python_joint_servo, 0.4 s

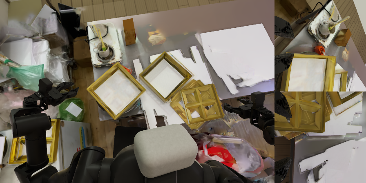R joints 74 -66 -66 -120 -68 45 11, 351 -499 153, 53 11 -84, 26 -96 4, 92. L joints 28 45 52 -131 20 61 -66, 369 431 255, 59 -43 -68, -59 -81 1, 35. Camera 155 69 1102, 23 1 -97, 5 -100 0
right.servo_j([1.295, -1.148, -1.147, -2.098, -1.193, 0.789, 0.191])
right.gripper.move(0.092)
left.servo_j([0.493, 0.794, 0.910, -2.286, 0.344, 1.059, -1.160])
left.gripper.move(0.035)

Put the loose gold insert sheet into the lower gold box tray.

right.servo_j([1.403, -1.244, -1.172, -2.085, -1.344, 0.792, 0.063])
